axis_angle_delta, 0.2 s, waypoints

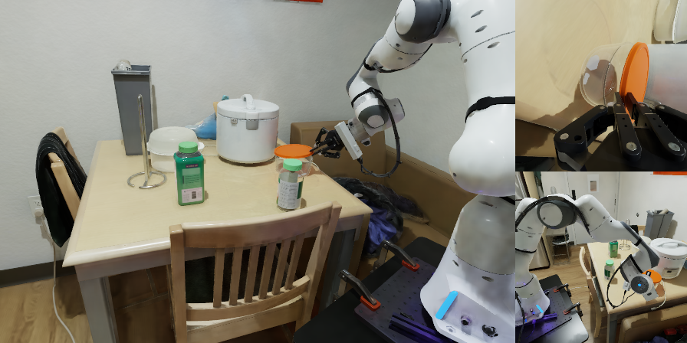R 633 -284 106, 71 33 -62, 56 26 79, 13. Camera -59 642 516, 67 -62 -41, -66 -75 6

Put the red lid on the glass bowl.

position: -0.1 0.2 -0.2; rotation: 0.48 -0.84 0.27 0.7; gripper: 0.0
